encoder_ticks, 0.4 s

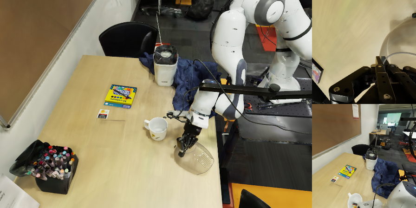R joints 15 45 17 -129 -21 204 -88, 479 404 78, 30 50 -81, -66 -51 -56, 5. Camera 552 933 975, 5 -67 -74, -100 -8 0
2213,2556,2243,580,1813,4366,1046,5

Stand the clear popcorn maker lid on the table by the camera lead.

2224,2576,2237,591,1809,4405,1035,29
